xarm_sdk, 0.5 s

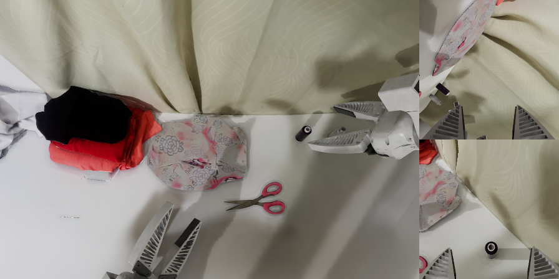R 604 -235 113, 36 44 -82, 77 -64 0, 102. L 417 77 130, 87 -49 2, 31 58 75, 69. Camera 383 36 629, 35 -3 -94, -2 -100 2
right.set_servo_cartesian([604.3, -234.8, 113.4, -180.0, -34.8, 50.4])
right.set_gripper_position(725)
left.set_servo_cartesian([416.8, 76.8, 129.7, 88.6, 41.1, 59.6])
left.set_gripper_position(491)

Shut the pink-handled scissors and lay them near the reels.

right.set_servo_cartesian([604.7, -232.8, 115.5, -180.2, -34.9, 50.9])
right.set_gripper_position(749)
left.set_servo_cartesian([416.9, 76.7, 129.5, 88.7, 41.1, 59.6])
left.set_gripper_position(495)
